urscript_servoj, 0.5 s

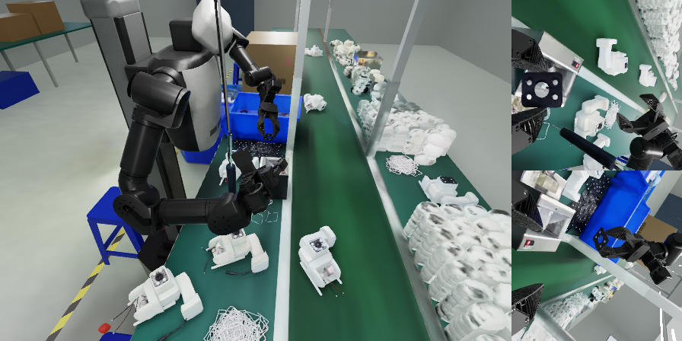R joints 15 -26 -8 -115 -8 -24 79, 316 -105 270, 15 96 -24, 84 0 55, 65. L joints -73 96 -105 -133 63 6 -32, 280 135 244, 14 -87 -46, -92 -29 26, 44. Camera 347 -840 819, -10 78 -62, 99 13 0
servoj([0.2537, -0.4592, -0.1358, -2.0130, -0.1383, -0.4247, 1.3734]) # right
rq_move(75) # right
servoj([-1.2747, 1.6737, -1.8332, -2.3224, 1.0994, 0.0963, -0.5574]) # left
rq_move(133) # left

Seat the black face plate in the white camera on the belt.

servoj([0.1497, -0.4224, -0.0356, -1.8820, -0.1566, -0.5970, 1.4208]) # right
rq_move(77) # right
servoj([-1.2426, 1.6082, -1.8813, -2.2780, 1.1967, -0.0185, -0.5523]) # left
rq_move(151) # left
